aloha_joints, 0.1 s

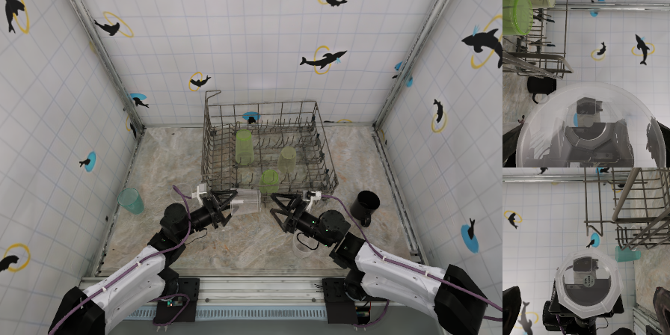R joints 50 50 16 32 -6 91, 200 -42 243, 57 82 -2, -2 -2 -100, 95. L joints -33 45 15 30 27 -91, 215 81 240, 52 -85 -2, 3 -1 100, 82. Camera -171 15 971, 57 2 -82, 0 -100 -2
[-0.572, 0.793, 0.253, 0.518, 0.472, -1.582, 0.85, 0.876, 0.871, 0.284, 0.565, -0.102, 1.590, 1.00]

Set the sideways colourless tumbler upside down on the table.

[-0.728, 0.802, 0.255, 0.526, 0.254, -1.586, 0.80, 0.958, 0.866, 0.283, 0.554, 0.016, 1.587, 1.00]
